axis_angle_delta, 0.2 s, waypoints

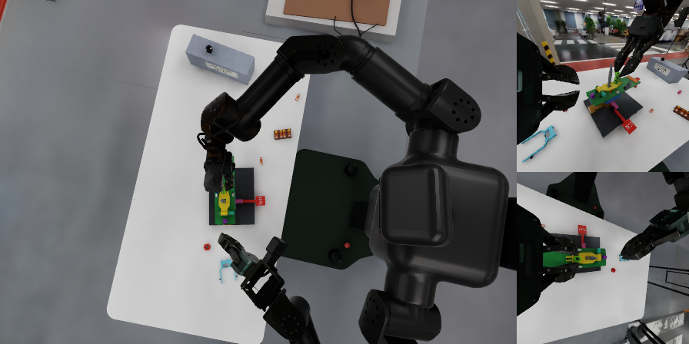R 491 28 164, -9 49 -86, 98 19 0, 18. L 449 183 168, 66 -39 -65, -63 18 -75, 18. Camera 368 57 1193, 2 -11 -99, -98 -22 1

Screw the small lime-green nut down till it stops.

right position: -0.3 0.0 -0.1; rotation: 0.00 0.00 -1.00 8.0; gripper: 0.0
left rotation: -0.97 0.16 0.16 0.1; gripper: 1.7
